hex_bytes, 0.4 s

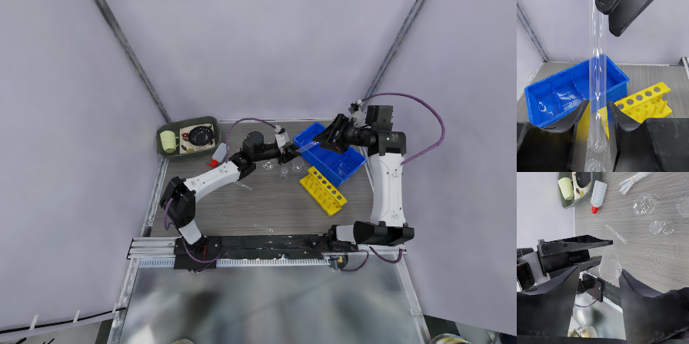R 208 585 459, -61 52 60, 66 75 2, 46. L 138 653 466, 98 2 21, 20 14 -97, 18. Camera 966, -2 87 50, 100 3 0

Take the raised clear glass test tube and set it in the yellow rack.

7BF81689A7FC7BF80779A800800800800800800FFF
